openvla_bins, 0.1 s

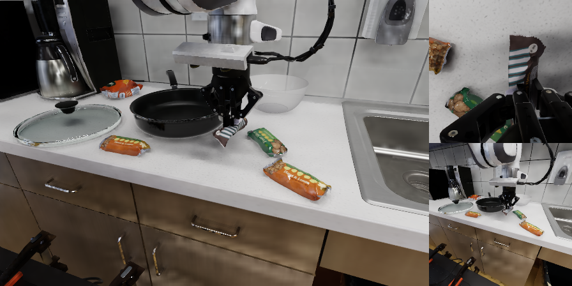R 34 -33 548, 2 89 46, -86 -22 46, 13. Camera 293, -2 -88 -47

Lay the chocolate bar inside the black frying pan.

128 122 126 128 132 130 0
